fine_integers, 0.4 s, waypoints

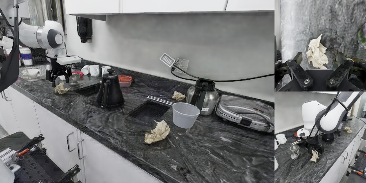R 421 335 49, -2 1 -100, 98 18 -1, 88. Camera 20 -467 356, 78 50 -37, 56 -83 7
42141,33522,4933,-19992,-24025,88,8840

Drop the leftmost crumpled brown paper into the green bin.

41872,33018,2265,-19913,-24272,-17,8840
